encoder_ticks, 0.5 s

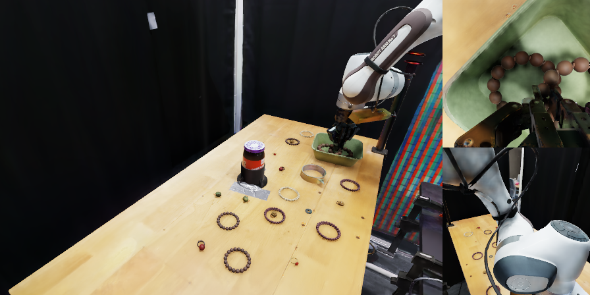R joints -22 25 -3 -128 6 153 3, 487 -237 36, 0 0 -100, 56 83 0, 15. Camera 357 658 484, 55 -67 -50, -78 -63 -1
1796,2333,2013,596,2113,3789,2084,15

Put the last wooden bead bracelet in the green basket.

1797,2323,2012,590,2112,3787,2085,30
